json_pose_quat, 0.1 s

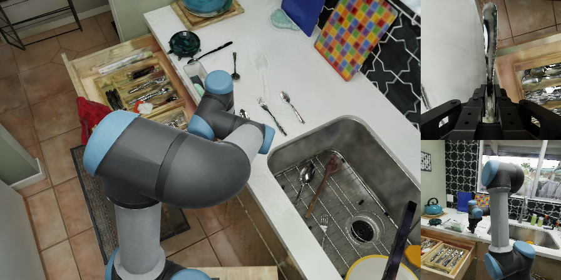R 523 -102 50, 2 -10 -99, -18 98 -10, 9. Camera -91 -41 1058, 51 -1 -86, -2 -100 0
{"arm": {"position": [0.523, -0.102, 0.050], "rotation": [0.006, -0.090, 0.995, -0.050], "gripper": 0.009}}

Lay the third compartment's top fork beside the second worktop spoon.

{"arm": {"position": [0.535, -0.121, 0.045], "rotation": [0.015, -0.198, 0.978, -0.057], "gripper": 0.000}}
